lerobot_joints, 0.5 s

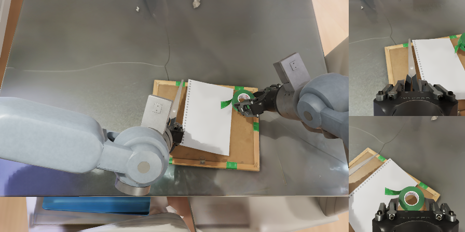R joints 48 67 -103 86 111 -24 -1, 592 10 69, 32 42 -85, 79 -62 -1, 53. L joints 146 39 -92 -125 -130 -4 -66, 475 164 61, 58 3 -81, 5 -100 0, 30. Camera 133 52 867, 41 12 -91, 34 -94 3
{"right_j1.pos": 48.2, "right_j2.pos": 67.5, "right_j3.pos": -103.3, "right_j4.pos": 86.2, "right_j5.pos": 110.6, "right_j6.pos": -23.6, "right_j7.pos": -0.7, "right_grip.pos": 52, "left_j1.pos": 145.8, "left_j2.pos": 38.8, "left_j3.pos": -92.5, "left_j4.pos": -124.6, "left_j5.pos": -129.5, "left_j6.pos": -4.5, "left_j7.pos": -66.4, "left_grip.pos": 29}

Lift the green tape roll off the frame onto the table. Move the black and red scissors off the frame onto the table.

{"right_j1.pos": 50.1, "right_j2.pos": 65.3, "right_j3.pos": -106.1, "right_j4.pos": 89.4, "right_j5.pos": 114.5, "right_j6.pos": -21.8, "right_j7.pos": 3.7, "right_grip.pos": 12, "left_j1.pos": 145.6, "left_j2.pos": 36.2, "left_j3.pos": -91.5, "left_j4.pos": -125.7, "left_j5.pos": -128.3, "left_j6.pos": -3.5, "left_j7.pos": -65.1, "left_grip.pos": 0}
